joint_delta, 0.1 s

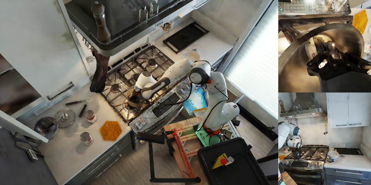R joints 10 41 39 -115 -6 160 27, 400 525 70, -12 39 -91, -26 88 41, 31. Camera -319 645 1517, 48 -12 -87, -25 -97 0

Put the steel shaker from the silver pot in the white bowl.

R473472521484508482495469
